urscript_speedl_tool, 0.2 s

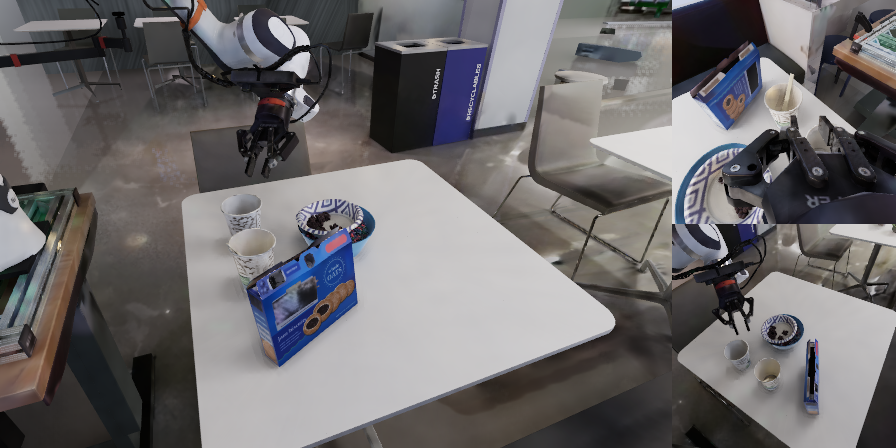R -155 355 691, -18 59 -79, -96 8 28, 33. Camera 553, 1 57 82, 100 -1 0

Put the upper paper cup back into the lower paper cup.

speedl(in_tool([0.078, -0.048, 0.042, -0.14, -0.68, 0.12]), a=5)
rq_move(158)
